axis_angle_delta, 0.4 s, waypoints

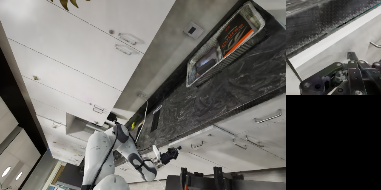R 415 354 -96, 69 -51 -51, -59 -81 0, 0. Camera 70 -543 529, 57 80 -20, 25 -40 -88

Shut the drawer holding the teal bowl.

position: 3.0 0.3 0.5; rotation: 0.09 -0.57 0.82 1.2
